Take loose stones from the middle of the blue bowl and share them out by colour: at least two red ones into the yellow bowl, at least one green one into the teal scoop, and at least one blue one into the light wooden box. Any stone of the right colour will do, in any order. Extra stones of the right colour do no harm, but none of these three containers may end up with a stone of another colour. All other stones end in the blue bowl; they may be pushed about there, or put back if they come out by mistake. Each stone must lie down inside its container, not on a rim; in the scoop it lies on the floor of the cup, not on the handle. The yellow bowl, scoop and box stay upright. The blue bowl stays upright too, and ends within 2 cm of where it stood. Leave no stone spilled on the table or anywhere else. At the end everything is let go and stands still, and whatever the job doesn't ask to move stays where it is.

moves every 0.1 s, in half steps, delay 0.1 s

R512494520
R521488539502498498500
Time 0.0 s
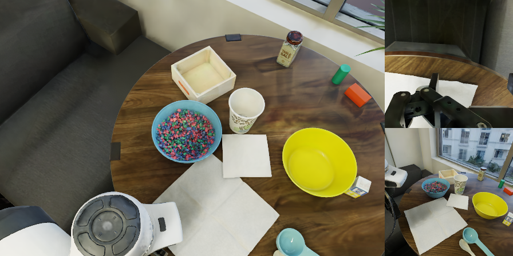C563 R471670270491599509416488553087e417570167

R535480565503498493500
R547476585505496491500
R550474593503494491500
R553476597502494489500
R555478600502492489500
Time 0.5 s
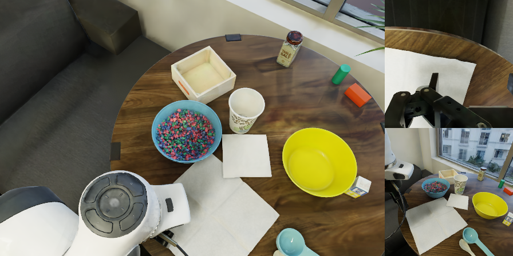C563 R476667280494599512415489552087e420567173

R557478600502492488500
R558478602502492488500
R558478604504492487500
R558480604504494487500
R558482604504494487500
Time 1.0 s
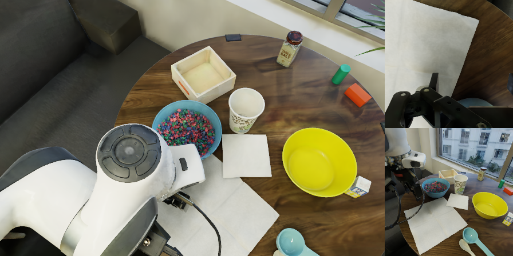C563 R485663296500599514413493548087e427565186

R560484603504494487500
R560484602504494487500
R560488603504496487500
R560490602504496487500
R555494596502498489500
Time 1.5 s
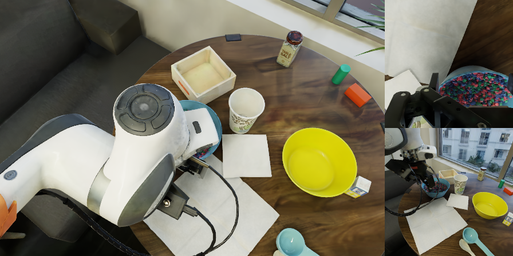C563 R493661311506598518410498544087e434565198

R543494576503498491500
R538500567501500494500
R534502557
R531504554
R530504548
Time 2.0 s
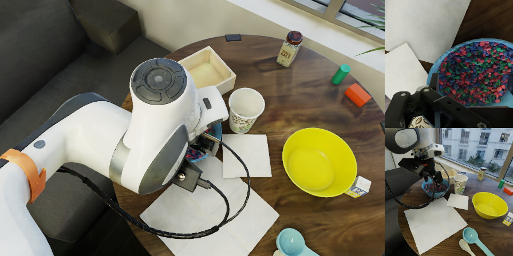C563 R499662322509598519409500542087e440567207

R527502542503502495500
R522498535
R519500527
R516504522
R515508520
